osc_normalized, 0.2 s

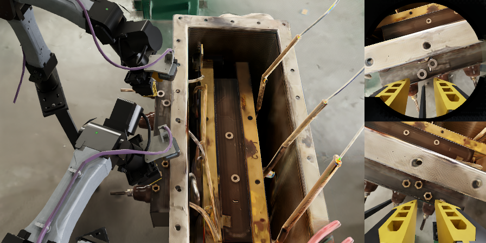R 204 -170 856, 45 -3 -89, -3 -100 2, 28. L 297 59 852, 36 -29 -88, -62 -78 0, 41. Camera 127 -543 1702, 19 47 -86, 93 -38 0

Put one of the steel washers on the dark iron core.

[0.009, -0.015, -0.036, -0.004, 0.003, 0.002, 0.43, 0.008, -0.003, -0.040, -0.003, -0.004, 0.000, 0.08]
